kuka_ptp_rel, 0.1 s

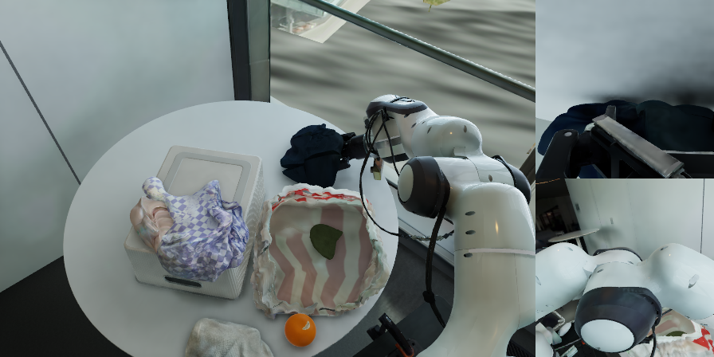R joints -37 66 6 -68 66 127 -122, 746 -289 29, 62 52 -58, -64 76 -1, 88. Camera 60 336 969, 56 -33 -76, -51 -86 0

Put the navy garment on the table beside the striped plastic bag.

PTP_REL {A1 -0.09, A2 -0.65, A3 -0.66, A4 -0.73, A5 -0.65, A6 0.01, A7 0.12}
